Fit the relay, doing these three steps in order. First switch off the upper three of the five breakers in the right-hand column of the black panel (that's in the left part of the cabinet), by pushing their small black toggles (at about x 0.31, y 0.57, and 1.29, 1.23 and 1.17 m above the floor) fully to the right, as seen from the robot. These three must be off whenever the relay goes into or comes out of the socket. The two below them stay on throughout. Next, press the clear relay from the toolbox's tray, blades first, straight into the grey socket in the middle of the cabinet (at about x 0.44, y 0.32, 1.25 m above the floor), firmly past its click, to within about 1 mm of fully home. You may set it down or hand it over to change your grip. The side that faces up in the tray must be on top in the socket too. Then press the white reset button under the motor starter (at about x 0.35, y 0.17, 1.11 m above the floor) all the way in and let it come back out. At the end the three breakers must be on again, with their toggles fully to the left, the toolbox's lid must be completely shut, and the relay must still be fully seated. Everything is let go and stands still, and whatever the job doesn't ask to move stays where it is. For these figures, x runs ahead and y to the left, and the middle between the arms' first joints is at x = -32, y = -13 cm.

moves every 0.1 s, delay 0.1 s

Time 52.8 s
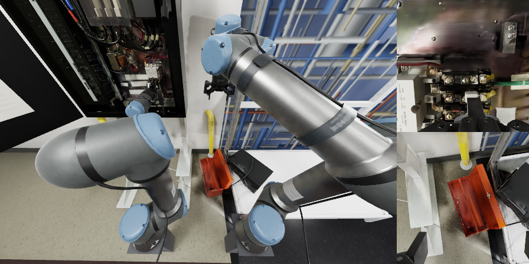C540 R530562400506593537599500484087 L431560446502500600500600500000

L500500504
L500499504
L500499504
L500499503
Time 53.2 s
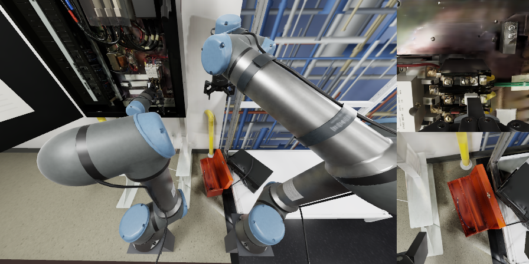C540 R530562400506593537599500484087 L431560447502500600500600500000

L500499502
L500499502
L500499503
L500499504
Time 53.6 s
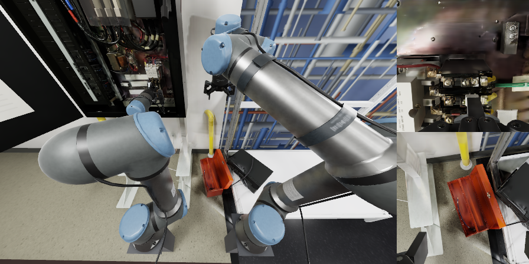C540 R530562400506593537599500484087 L431560448502500600500600500000

L500499504
L500499503
L500500503
L500499502
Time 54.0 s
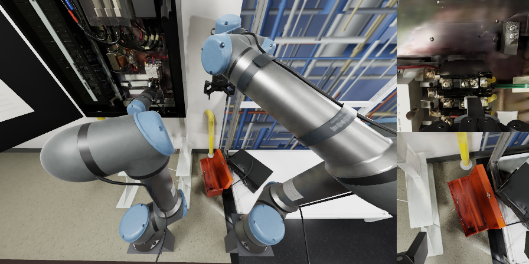C540 R530562400506593537599500484087 L431560449502500600500600500000

L500499503
L500498502
L500498502
hold
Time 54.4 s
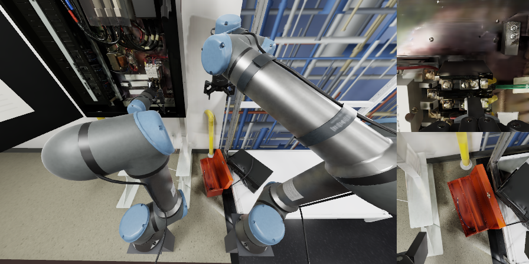C540 R530562400506593537599500484087 L431560450502500600500600500000

hold
hold
hold
L500500501
hold
hold
L500500501
hold
hold
hold
L500500501
hold
hold
hold
L500500501
hold
hold
L500500501
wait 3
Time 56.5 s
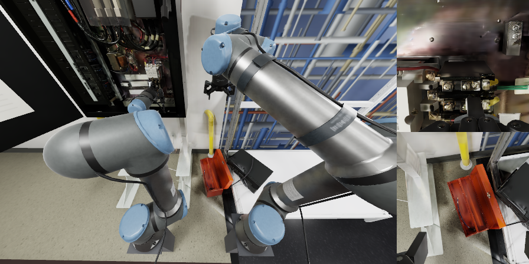C540 R530562400506593537599500484087 L431560451502500600500600500000

L500500500
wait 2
L500500495
L500500491
L494488475
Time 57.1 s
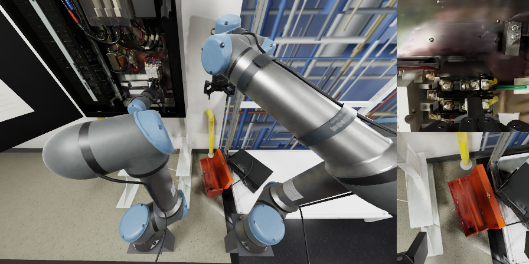C540 R530562400506593537599500484087 L431560450502500600500600500000

L487477463
L476467456
L471468461
L466468464
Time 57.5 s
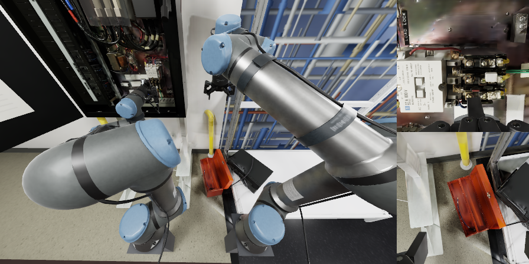C540 R530562400506593537599500484087 L426552438502500600500600500000

L466469465
L466469464
L466467464
L478479477
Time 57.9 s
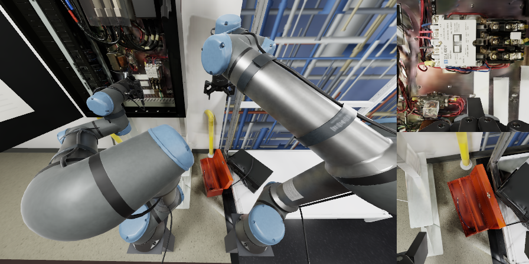C540 R530562400506593537599500484087 L413540425502500600500600500000

L491490490
hold
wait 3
L491500503
L467500511
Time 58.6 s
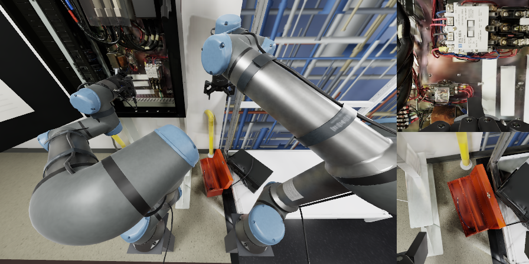C540 R530562400506593537599500484087 L409537421502500600500600500000

L432502519
L400508522
L380516517
L372525507
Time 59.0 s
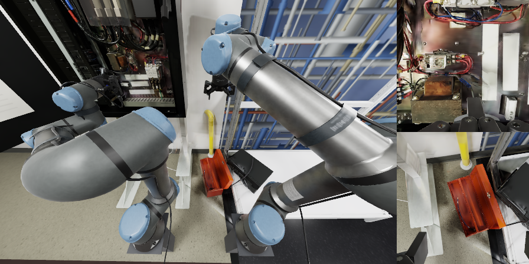C540 R530562400506593537599500484087 L378539428502500600500600500000

L377531496
L398532489
L433524489
L470512494
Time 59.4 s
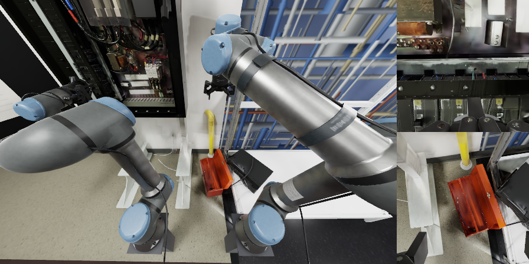C540 R530562400506593537599500484087 L343548426502500600500600500000

L492503498
hold
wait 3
L500495508
L500490515
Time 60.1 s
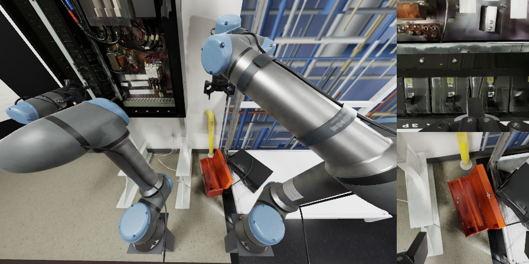C540 R530562400506593537599500484087 L338550425502500600500600500000

L501487522
L501487521
L501487522
L500487521
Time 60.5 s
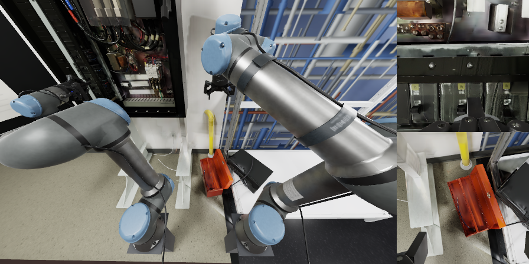C540 R530562400506593537599500484087 L338545433502500600500600500000

L500492519
L500497516
L501500512
L501501510
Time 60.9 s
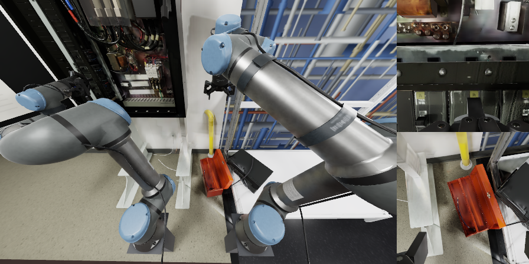C540 R530562400506593537599500484087 L338543439502500600500600500000

L494500506
L488501503
L486500500
L490501500
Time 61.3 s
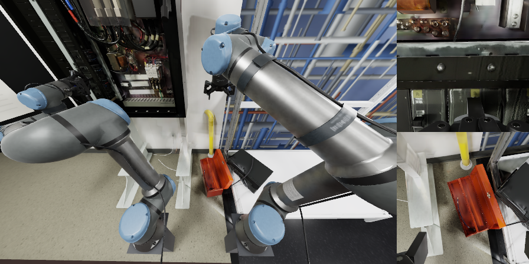C540 R530562400506593537599500484087 L336543440502500600500600500000

L493500500
L495501500
L496500500
L497501500
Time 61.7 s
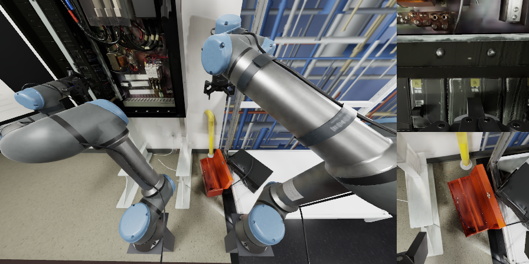C540 R530562400506593537599500484087 L334543440502500600500600500000

L498500500
L502501499
L507501499
L510490499
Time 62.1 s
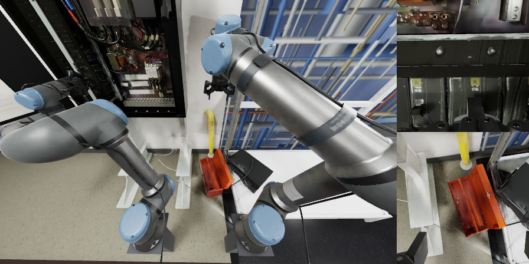C540 R530562400506593537599500484087 L334543440502500600500600500000

L511477499
L510468499
L510467499
L505473500
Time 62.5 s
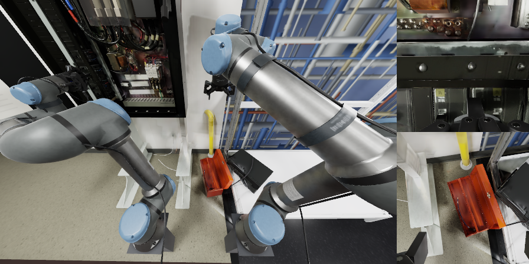C540 R530562400506593537599500484087 L337536440502500600501600500000

L500480502
L492489502
L487496501
L488499500
